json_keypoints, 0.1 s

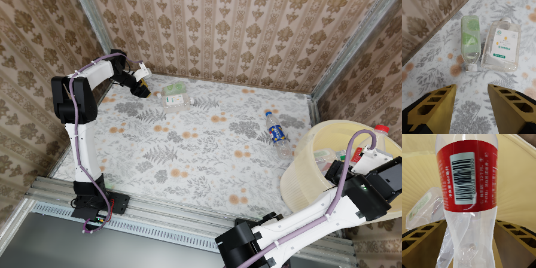R 168 -500 236, 54 -50 -68, -50 -84 22, 74. L 525 291 92, 38 -48 -79, -78 -62 0, 53. Camera -92 -100 751, 53 10 -84, 19 -98 0
{"right": {"points": [103.3, -439.6, 317.6, 191.5, -460.2, 225.9, 144.6, -539.0, 246.8]}, "left": {"points": [479.1, 348.4, 187.2, 496.4, 268.4, 92.1, 553.5, 314.2, 92.2]}}

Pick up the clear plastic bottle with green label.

{"right": {"points": [99.9, -438.0, 319.8, 187.9, -464.6, 229.4, 137.9, -541.3, 252.6]}, "left": {"points": [478.6, 348.3, 186.8, 495.2, 268.2, 91.8, 551.9, 313.8, 91.1]}}
